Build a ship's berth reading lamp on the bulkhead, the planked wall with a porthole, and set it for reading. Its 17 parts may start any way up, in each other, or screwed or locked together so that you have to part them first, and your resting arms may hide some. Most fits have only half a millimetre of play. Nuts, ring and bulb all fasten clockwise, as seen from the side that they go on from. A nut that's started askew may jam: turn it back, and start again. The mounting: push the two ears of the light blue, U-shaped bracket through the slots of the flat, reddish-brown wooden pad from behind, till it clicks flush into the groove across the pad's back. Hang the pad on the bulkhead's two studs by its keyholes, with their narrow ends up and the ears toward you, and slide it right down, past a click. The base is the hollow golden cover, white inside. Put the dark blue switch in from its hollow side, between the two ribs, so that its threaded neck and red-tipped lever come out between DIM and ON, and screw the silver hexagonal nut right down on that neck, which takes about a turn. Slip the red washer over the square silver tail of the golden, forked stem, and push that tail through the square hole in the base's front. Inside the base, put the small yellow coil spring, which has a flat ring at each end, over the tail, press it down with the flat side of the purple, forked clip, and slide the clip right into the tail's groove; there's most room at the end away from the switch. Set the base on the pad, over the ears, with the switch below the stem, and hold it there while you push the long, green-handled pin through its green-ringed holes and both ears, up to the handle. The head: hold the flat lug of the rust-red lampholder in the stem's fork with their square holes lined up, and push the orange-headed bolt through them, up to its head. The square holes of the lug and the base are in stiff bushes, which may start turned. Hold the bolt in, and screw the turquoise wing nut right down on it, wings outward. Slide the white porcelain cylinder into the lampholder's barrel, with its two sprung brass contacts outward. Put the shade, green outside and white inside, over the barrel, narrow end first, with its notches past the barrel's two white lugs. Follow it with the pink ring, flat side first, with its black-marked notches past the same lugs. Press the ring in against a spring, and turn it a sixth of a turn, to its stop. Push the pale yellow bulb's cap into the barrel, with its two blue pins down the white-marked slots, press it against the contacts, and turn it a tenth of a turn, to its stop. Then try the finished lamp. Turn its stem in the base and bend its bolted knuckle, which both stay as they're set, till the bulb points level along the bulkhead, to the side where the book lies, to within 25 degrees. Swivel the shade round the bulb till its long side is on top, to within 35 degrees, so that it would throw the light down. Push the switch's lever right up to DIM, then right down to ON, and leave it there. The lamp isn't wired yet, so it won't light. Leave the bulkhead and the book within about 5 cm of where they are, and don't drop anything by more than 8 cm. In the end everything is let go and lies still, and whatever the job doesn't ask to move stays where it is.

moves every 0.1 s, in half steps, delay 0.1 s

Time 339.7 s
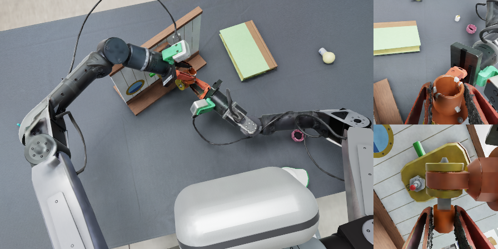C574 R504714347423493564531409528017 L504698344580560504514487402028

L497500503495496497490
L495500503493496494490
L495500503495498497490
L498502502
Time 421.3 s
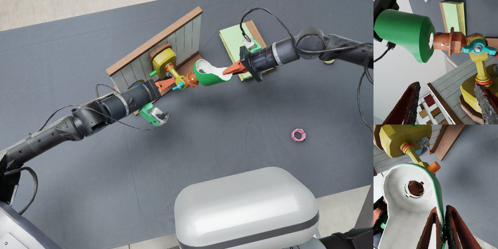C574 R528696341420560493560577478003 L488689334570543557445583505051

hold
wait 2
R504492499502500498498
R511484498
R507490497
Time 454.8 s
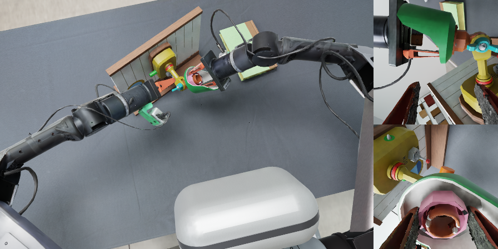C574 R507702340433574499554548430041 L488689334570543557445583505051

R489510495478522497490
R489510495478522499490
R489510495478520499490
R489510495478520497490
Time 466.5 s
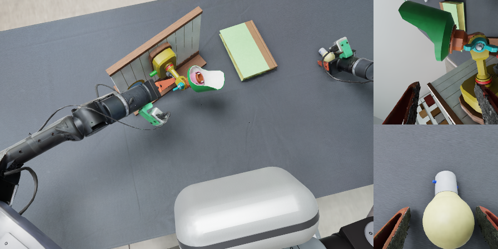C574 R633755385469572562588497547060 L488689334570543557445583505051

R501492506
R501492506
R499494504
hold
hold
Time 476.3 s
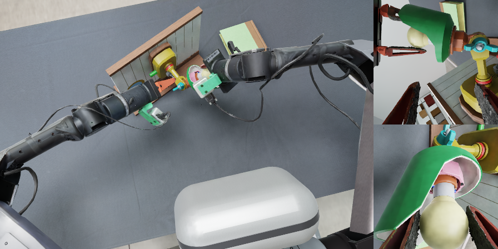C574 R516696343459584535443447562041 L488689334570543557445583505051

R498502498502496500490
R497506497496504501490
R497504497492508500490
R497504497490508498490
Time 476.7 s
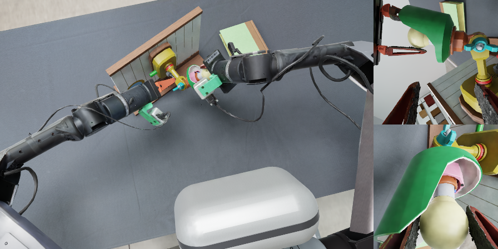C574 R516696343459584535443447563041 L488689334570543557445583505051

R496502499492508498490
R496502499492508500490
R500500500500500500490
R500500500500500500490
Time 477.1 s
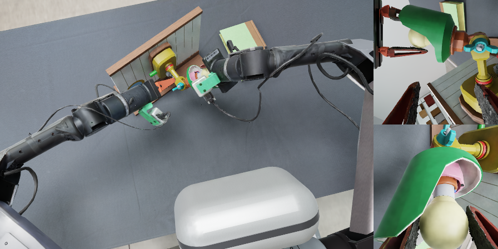C574 R516696343461586532445450567041 L488689334570543557445583505051

hold
hold
R500502500496498501490
R498502500490498500490
R500502502487498501490
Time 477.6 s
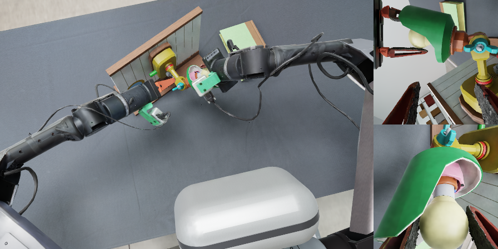C574 R516696344460587530445451568041 L488689334570543557445583505051

R498502502488496499490
R498504498492498500490
R497504495
R497504495
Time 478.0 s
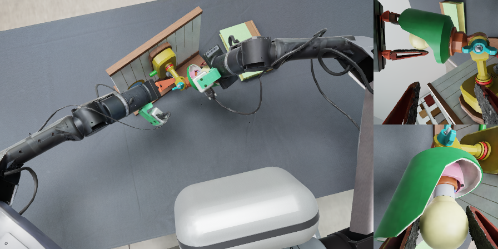C574 R516696344459588526445454569041 L488689334570543557445583505051

R495504495
R495506495
R495506495
R495506495
R495506495
R495506495
R495506495
R500500500
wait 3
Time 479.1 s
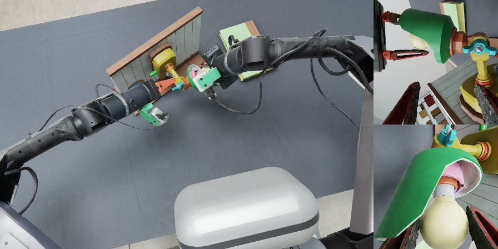C574 R516697344459588525444455570041 L488689334570543557445583505051

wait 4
R498500498
R495502497
R493504494504498501490
R491506494506498501490
R491508494
R491510494502496500490
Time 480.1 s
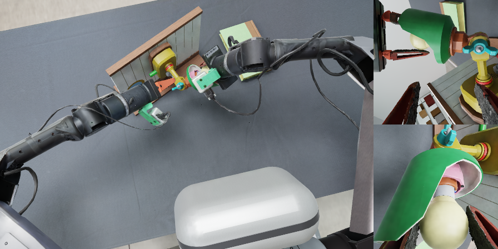C574 R516697344459588526445454569041 L488689334570543557445583505051

R489508495500498500490
R489510495496502499490
R489508493494504499490
R489506495492506500490
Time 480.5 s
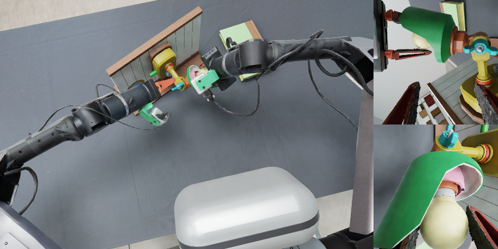C574 R515698344460588526444455570041 L488689334570543557445583505051

R488506497496502501490
R488506497502498502490
R491506496
R489508493
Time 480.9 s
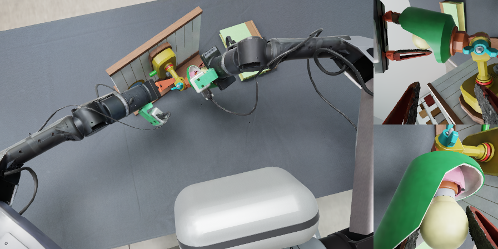C574 R515698344461589524446456572041 L488689334570543557445583505051

R491508496
R491508496
R489508495
R489508495
R489508495
R489508495
R489508495
R489508495
R487508495
R487508495
R487510493
R487510493
R486508491
R484508488
R482508488
R482508488
R481508485
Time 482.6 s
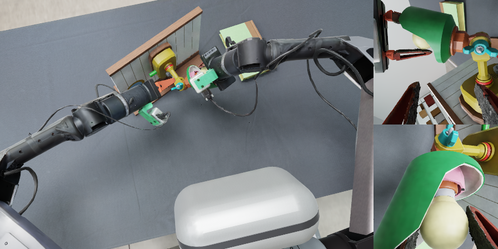C574 R515698344461589525446456572041 L488689334570543557445583505051

R481508485
R481508485
R481510485
R481510485
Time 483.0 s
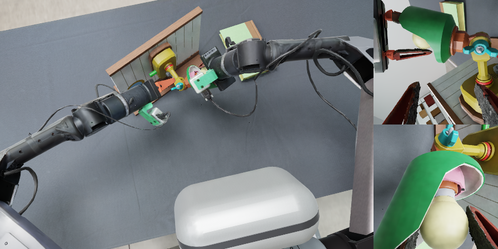C574 R515698344462589526446456572041 L488689334570543557445583505051

R480510487
R479510485
R479510485
R479510485
R479510485
R479510485
R479510485
R479510485
R479510485
R478510487
R479510485
R479510485
R480510487
R479510485
R479508485
R479508485
R479510485
R479510485
R478508487
R479510485
R479510485
R483508486
R485506486
R485506486
R484506488
R484506488
R482506488
R484504488
R484506488
R484506488
R484504488
R484504488500496502514
R484504488500496502509
R486504489500496502505
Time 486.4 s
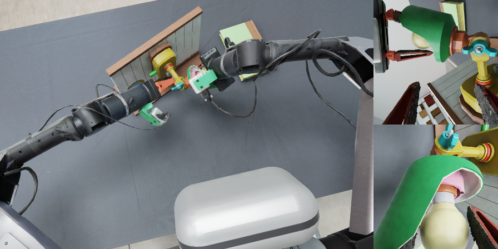C574 R513699342460588524446456571050 L488689334570543557445583505051

hold
R505496505
R505498505
R505498505
R503498503
R503498503
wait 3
R538472505
R574444509
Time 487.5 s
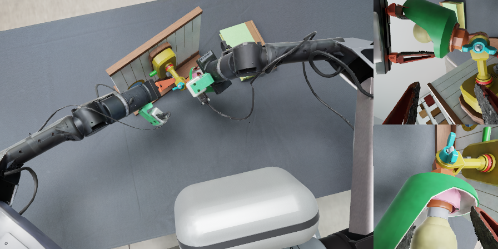C574 R513699341460588524445456571050 L488689334570543557445583505051

R576444515486518507500
R560456524474536517500
R533482518465538521506
R518498510461538520506
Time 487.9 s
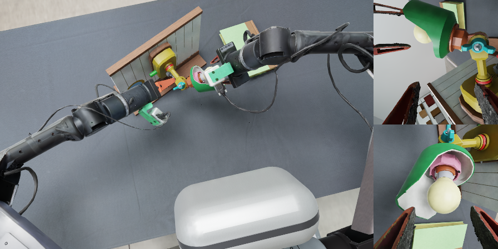C574 R524690341455588515460465585052 L488689334570543557445583505051

R510504509461538520500
R507506506461536520500
R508508508461536520500
R508508508461536520500
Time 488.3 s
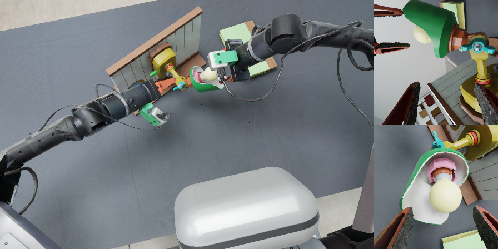C574 R524690341445583503487488598055 L488689334570543557445583505051

R509510506459536517500
R509510506459536517500
R508510508461538520500
R509510506461538520500
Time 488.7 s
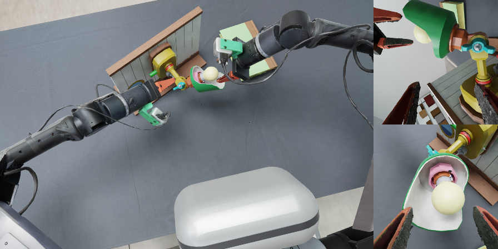C574 R524691341435576496508513599055 L488689334570543557445583505051

R511510505459536519500
R510510502459534519500
R509512504461536520500
R509512504459536519500
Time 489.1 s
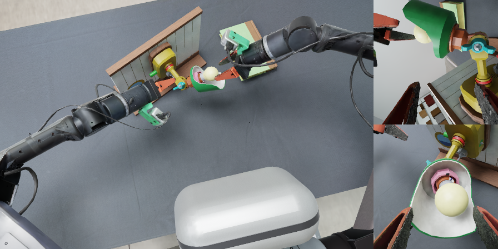C574 R524691341423564493528542586055 L488689334570543557445583505051

R512512503475520511500
R510510502493506503500
R503504503
hold
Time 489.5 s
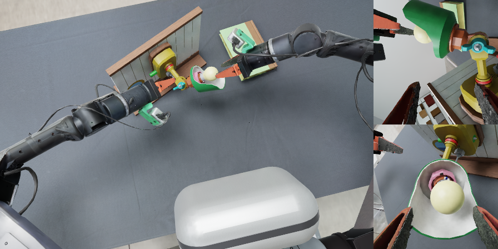C574 R525692342419558494534556576055 L488689334570543557445583505051

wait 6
R491508504500496500500
R480518506500490502500
R482516506498492500500
R474516496
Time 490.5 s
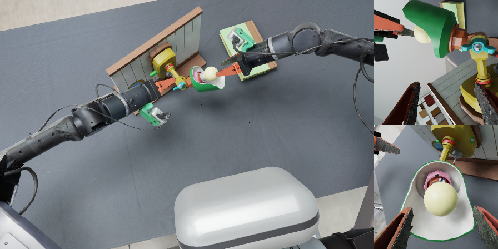C574 R524694344418557492532556576055 L488689334570543557445583505051

R474512496500496500500
R478514499
R485510501
R486506499
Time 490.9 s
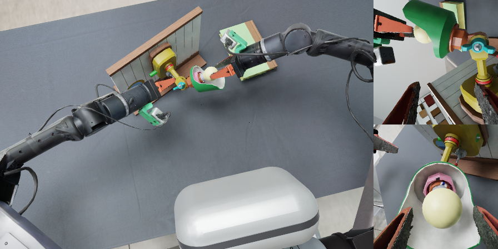C574 R521697343418557490531557576055 L488689334570543557445583505051

R484506498
R482510496
R482510496
R486510497
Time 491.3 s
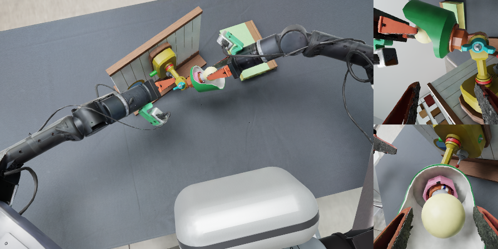C574 R519698343418557490530557577055 L488689334570543557445583505051

R490504500
R496502501
hold
hold
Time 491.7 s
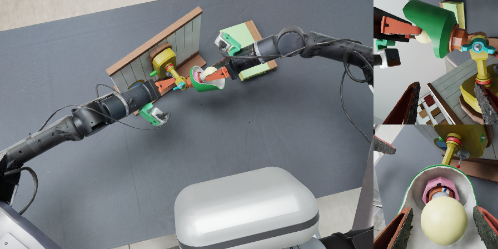C574 R518698343418557490530557577055 L488689334570543557445583505051

hold
R494502499500500500493
R492504498500500502493
R494504499500500502470
R498502498498500500473
R500500500500500500482
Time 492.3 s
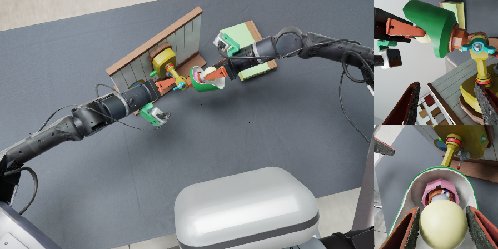C574 R517699343418557490530557576041 L488689334570543557445583505051

R500500500500500500482
R500500500500500500482
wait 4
R496502499
R490506498
R484510496
R479514495
R480512496
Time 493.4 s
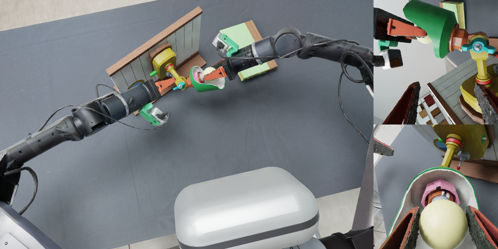C574 R516699343418557490531557576041 L488689334570543557445583505051

R484510496
R484510496
R484512496
R484512496490506500490
R484512496480514498490
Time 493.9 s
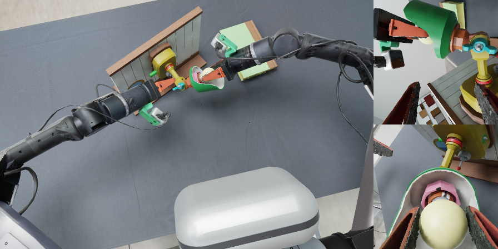C574 R515700343418557490532558575041 L488689334570543557445583505051

R484512496476516499490
R484512496478514499490
R484512496476516499490
R482512496476516499490
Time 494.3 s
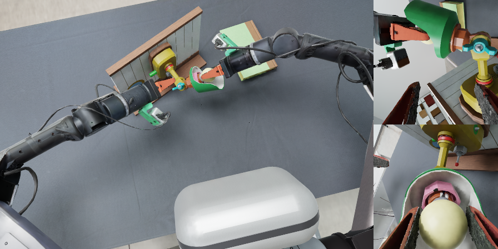C574 R515700343418557490542571557041 L488689334570543557445583505051

R482512496476516499490
R482512496476516499490
R482514496476516499490
R481514494476516499490
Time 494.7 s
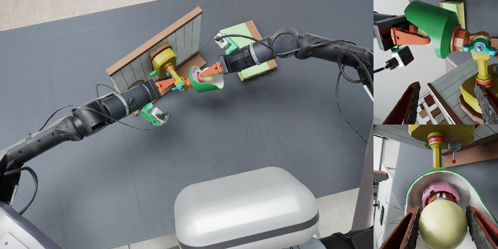C574 R515700343418557490550578537041 L488689334570543557445583505051

R481514494476516499490
R481514492478516499490
R481516492478516499490
R482516490478514499490
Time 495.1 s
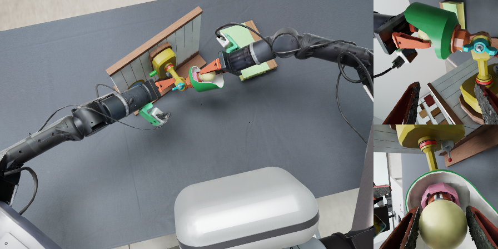C574 R515700343418557491555582517041 L488689334570543557445583505051

R484516490476514499490
R500500500500500500490
R500500500500500500490
R498502498494504499490
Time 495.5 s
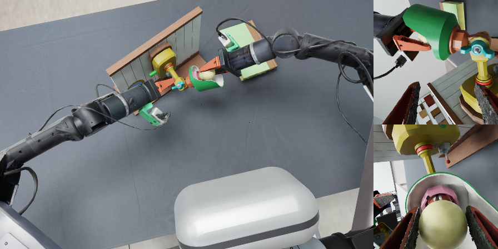C574 R515700344418557492556582507041 L488689334570543557445583505051

R497502497
R497502497
R497502497
R498502498504496501490
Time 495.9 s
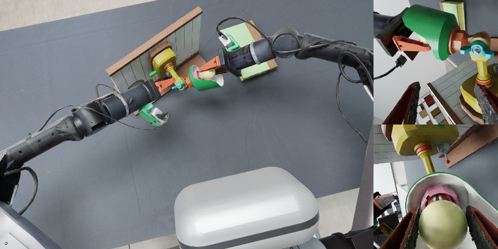C574 R515700344418557492557582506041 L488689334570543557445583505051

R500500498510494502490
R500500498506496501490
hold
hold
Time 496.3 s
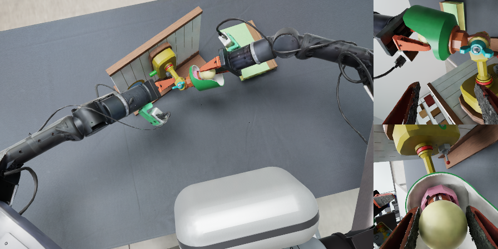C574 R515700344418557493556582509041 L488689334570543557445583505051

hold
R500500498502498502514
R500500500500500502509
R500502500498500500505
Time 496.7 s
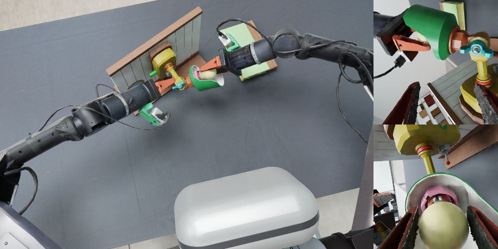C574 R515700344418557493556582511050 L488689334570543557445583505051

hold
R498496500
R498496500
hold
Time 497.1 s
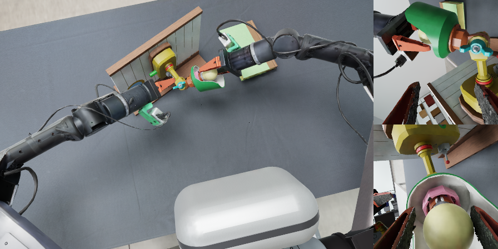C574 R515700344418557492556582511050 L488689334570543557445583505051

hold
hold
hold
R531476507
R564456515
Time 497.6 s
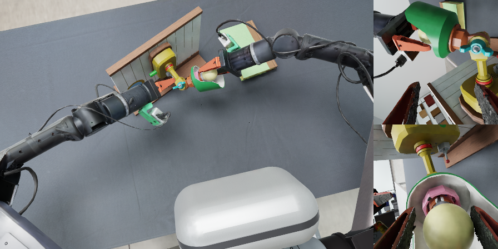C574 R515700343418557490556582511050 L488689334570543557445583505051

R576452519487506505500
R574460517471510510500
R556482507458508515500
R541496499449508515500
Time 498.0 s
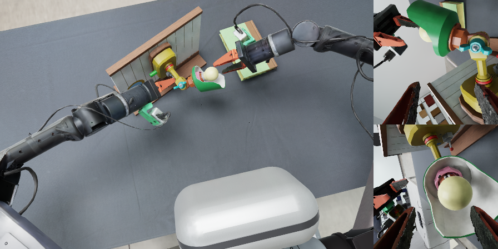C574 R526690344414547482549587494050 L488689334570543557445583505051

R532528495452506514500
R527552490458504513500
R525578487454504512471
R526594485450504513471
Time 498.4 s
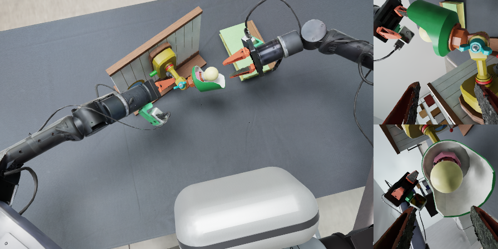C574 R532695342409530472539585464037 L488689334570543557445583505051

R517570489470502507484
R506540493490500500500
R500508498
hold
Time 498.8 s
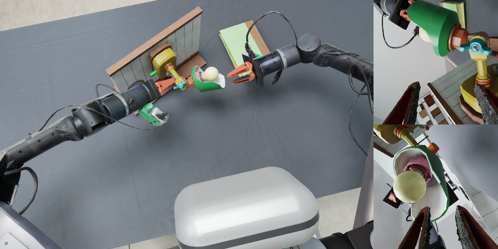C574 R533704341408523468536581453022 L488689334570543557445583505051

R504500501
R506500501
R504502501
hold
R490510498503502505500
R480516496506502508500
R477522491505502505500
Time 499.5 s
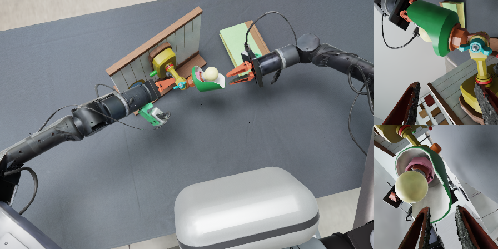C574 R533705341407522470534583455022 L488689334570543557445583505051

R482518490
R484512488
R484508490
R482508490
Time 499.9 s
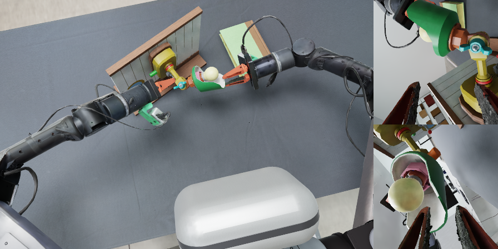C574 R530707340407521471532584456022 L488689334570543557445583505051

R482508490
R482510490
R482510490
R488508491
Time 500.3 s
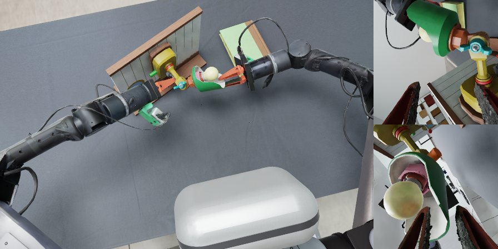C574 R527707340406520471532584456022 L488689334570543557445583505051

R494506492
R497506495
R499506496
R497506495
R497504495
R498504498
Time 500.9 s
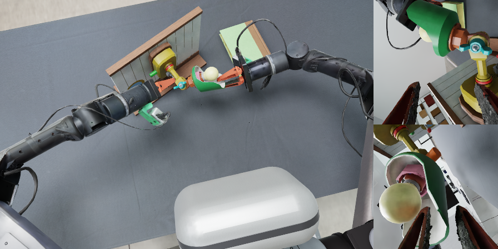C574 R526708339406520471532584456022 L488689334570543557445583505051

hold
hold
R500500500500500500479
R500500500500500500479
